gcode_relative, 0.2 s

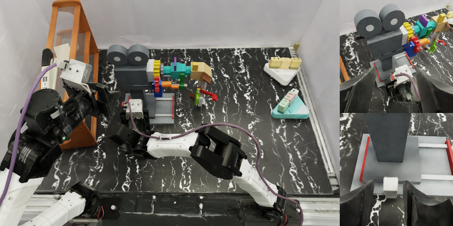R 327 154 79, 97 0 -26, 0 -100 0, 43. L 232 192 381, 91 -40 -14, -40 -92 5, 59. Camera -172 -4 921, 52 4 -85, 2 -100 -4

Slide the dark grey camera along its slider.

T1 G91 G1 X0.6 Y0.3 Z-1.5 A-0.2 B0.2 C0.1 S39.6
T2 G91 G1 X0.0 Y0.0 Z0.0 A0.0 B0.0 C0.0 S57.8
